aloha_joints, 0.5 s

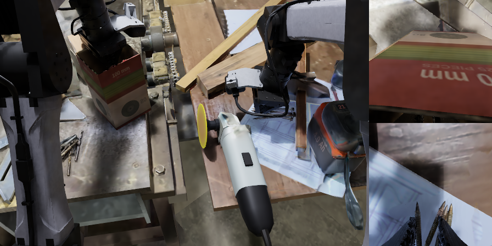R joints 15 126 95 -54 -8 -79, 416 -91 29, 5 15 -99, 100 7 6, 22. L joints 4 129 122 -78 0 47, 454 262 119, 8 1 -100, -69 -72 -6, 10. Camera -83 0 567, 63 12 -77, 11 -99 -6
[0.069, 2.247, 2.125, -1.364, 0.004, 0.828, 0.11, 0.266, 2.196, 1.666, -0.949, -0.138, -1.376, 0.24]

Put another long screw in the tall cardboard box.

[0.071, 2.246, 2.074, -1.412, 0.008, 0.829, 0.00, 0.260, 2.140, 1.637, -0.962, -0.138, -1.409, 0.23]
